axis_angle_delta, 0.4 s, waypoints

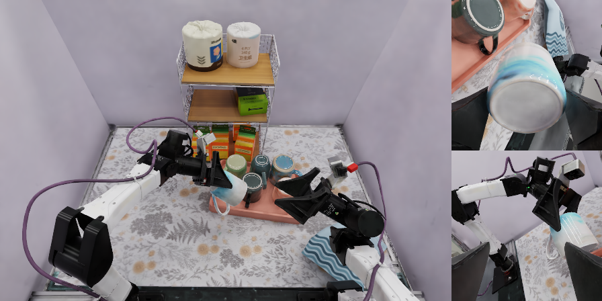R 216 -129 317, 39 87 32, 83 -18 -53, 90. L 308 24 209, 12 -88 -45, -48 -45 75, 86. Camera -97 12 862, 64 0 -77, 0 -100 0

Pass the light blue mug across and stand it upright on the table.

right position: 1.2 3.1 -1.1; rotation: 0.00 -0.84 -0.54 3.1
left position: -1.1 -0.6 5.1; rotation: -1.00 0.03 -0.09 23.6; gripper: 4.4
